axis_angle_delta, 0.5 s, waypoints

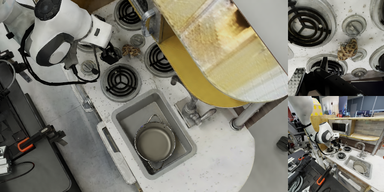R 651 49 90, 40 -8 -91, 18 98 -1, 84. Camera 489 -432 1194, 14 25 -96, 87 -49 0

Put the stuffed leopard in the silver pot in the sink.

position: 4.5 -1.2 -7.1; rotation: 0.01 -0.69 -0.72 1.2
